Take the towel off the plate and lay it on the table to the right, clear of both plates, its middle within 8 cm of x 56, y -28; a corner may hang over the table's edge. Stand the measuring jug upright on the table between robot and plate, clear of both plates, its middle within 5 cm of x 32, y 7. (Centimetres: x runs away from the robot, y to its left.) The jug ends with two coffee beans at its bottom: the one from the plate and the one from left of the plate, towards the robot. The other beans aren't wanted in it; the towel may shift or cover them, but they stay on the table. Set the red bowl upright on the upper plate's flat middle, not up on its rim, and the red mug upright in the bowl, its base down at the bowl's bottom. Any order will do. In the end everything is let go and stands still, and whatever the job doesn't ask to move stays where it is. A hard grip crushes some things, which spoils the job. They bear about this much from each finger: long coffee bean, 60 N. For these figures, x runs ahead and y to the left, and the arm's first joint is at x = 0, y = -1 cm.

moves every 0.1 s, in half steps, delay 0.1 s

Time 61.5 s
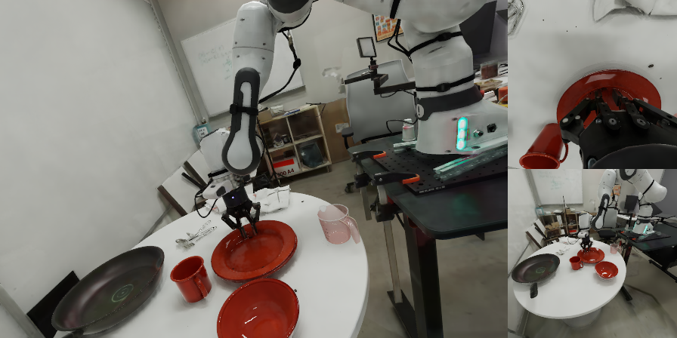C518 R460606420504600493600496502029e534454421

R491480497500496506500
R494482498
R497484501
R504484501
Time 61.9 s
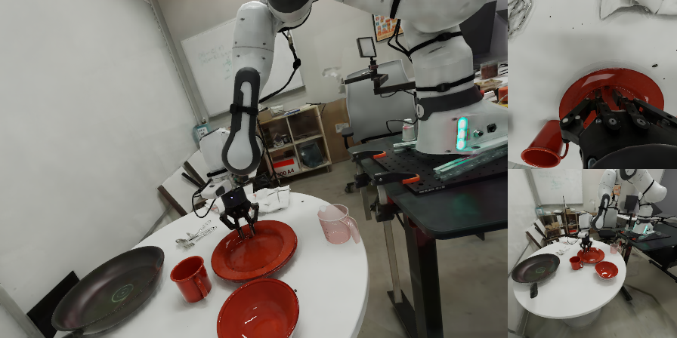C518 R458605419501600494600499505029e534454421

R506488502
R508492501
R509496499
R507498498
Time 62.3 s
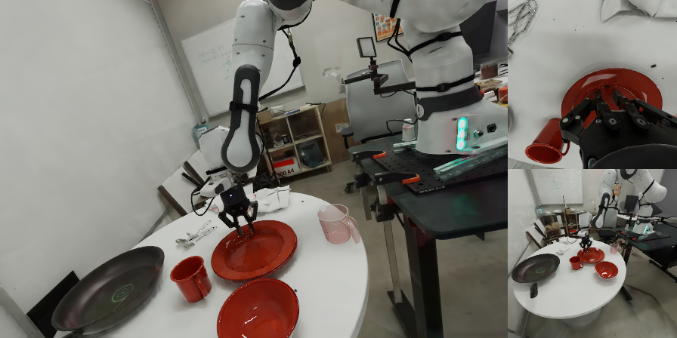C518 R458604419501600494600499505029e535453421

hold
hold
hold
hold
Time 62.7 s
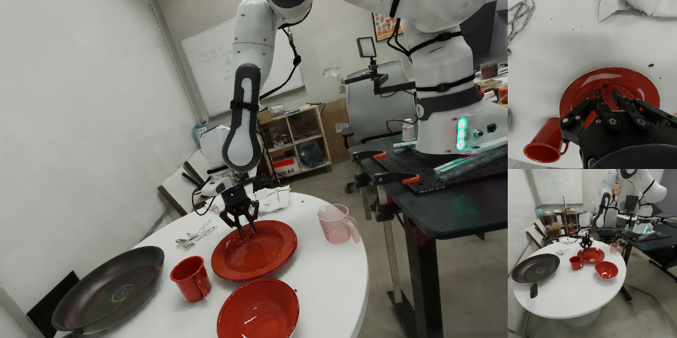C518 R459603419501600493600499505029e535452421

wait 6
R497510501500500500490
R499518502500500500490
R499524502500498500493
R499526502
R497528501500496500500
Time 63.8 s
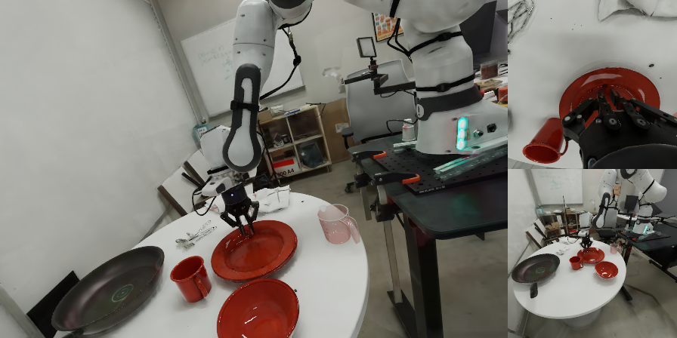C518 R460604419501600493600499505019e535453421

R495526502
R493524502
R490522503
R490520503
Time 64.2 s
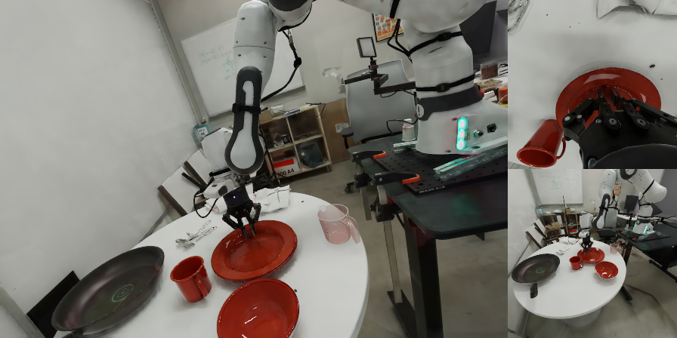C518 R460606419502600494600499506019e535453421

R489520502
R489520502
R489520502
R489520502
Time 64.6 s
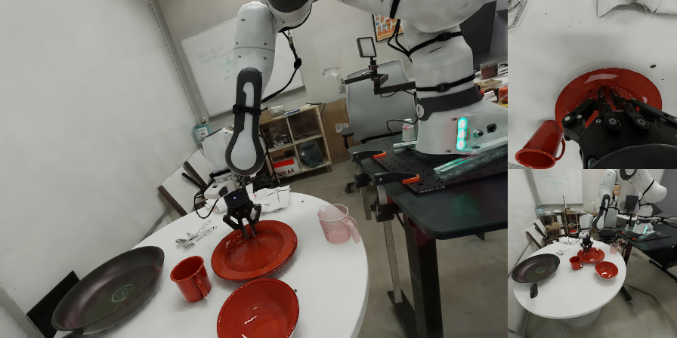C518 R461606419502600493600499506019e534454421

R489520502
R489520502
R490518503
R490518503
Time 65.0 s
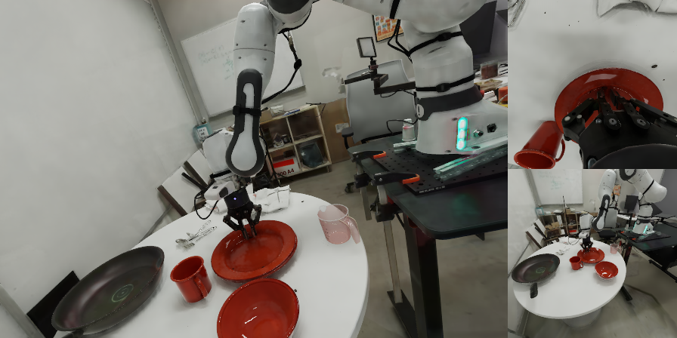C518 R460607419502600493600499506019e534455421

R490516503
R488516504
R490514503
R492510504
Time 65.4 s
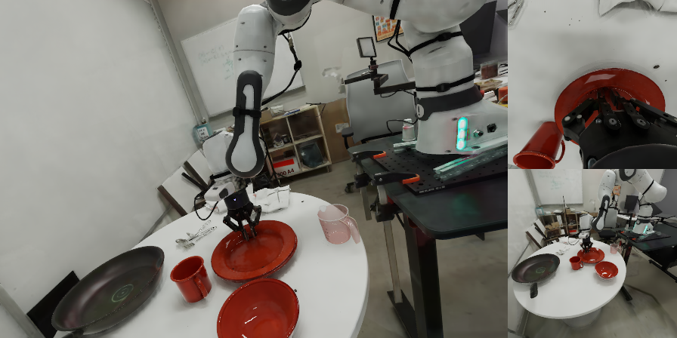C518 R460608419501600493600499506019e534455422

R497510501
R502510501
R502510501
R504510501
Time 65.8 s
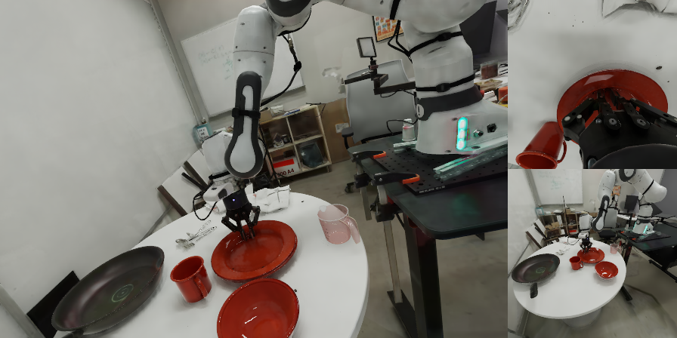C518 R459608419501600493600500506020e534456422

R504510501
R504510501
R504510501
R504510501
R504510501
R504510501
R504508501501500498495
R506504502501500498495
R508506501
R510504501
R510504501501500498495
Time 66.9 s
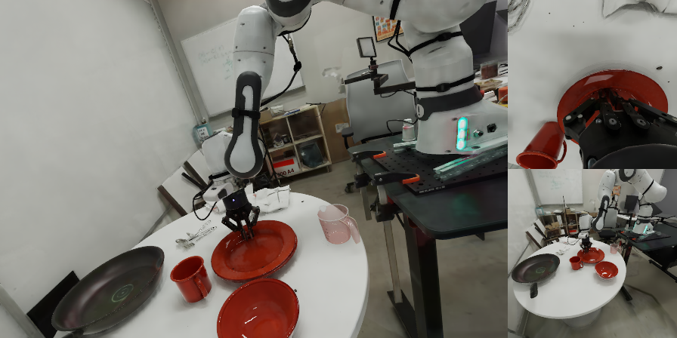C518 R459608419501600494600500507014e534456422

R510504501501500498495
R510504501
R510504501
R510490495
